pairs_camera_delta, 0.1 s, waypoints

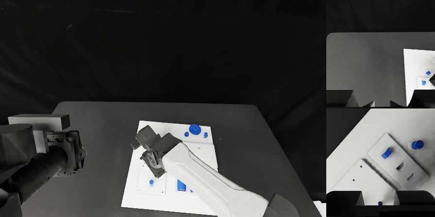R -10 258 547, -17 50 85, 76 -48 43, 10. L -239 132 391, -5 -19 98, 100 1 6, 27. Camera 632, 4 -63 -77

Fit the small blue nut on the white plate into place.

R: position x=-2 y=+0 z=+2 rotation rx=+0.0 ry=-0.1 rz=-0.3 grip=-10 | L: position x=+0 y=+0 z=+0 rotation rx=-0.1 ry=-0.3 rz=-0.1 grip=-1
